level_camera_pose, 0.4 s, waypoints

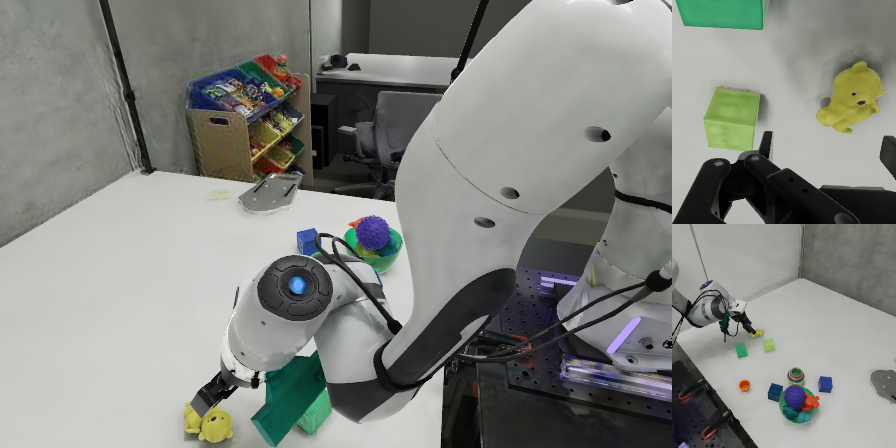R -166 544 374, -38 87 30, -61 1 -79, 87. Camera 640, 0 54 84, 100 0 0
R458636343462587530439501421087

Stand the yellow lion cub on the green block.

R455644331456583535441503419087
